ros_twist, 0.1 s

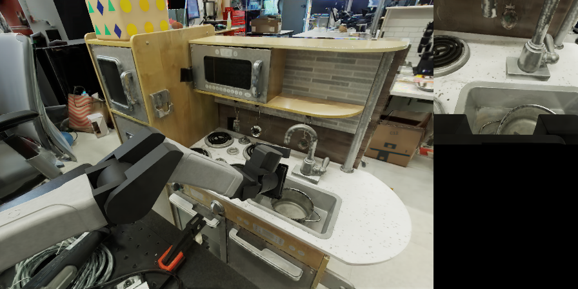R 677 -149 85, 87 -2 -49, 4 -99 11, 25. Camera 194 -328 580, 63 55 -54, 64 -77 -4

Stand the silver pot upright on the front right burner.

twist: {linear: {x: 0.005, y: -0.005, z: -0.038}, angular: {x: 0.02, y: 0.03, z: 0.01}}
gripper: {position: 0.025}
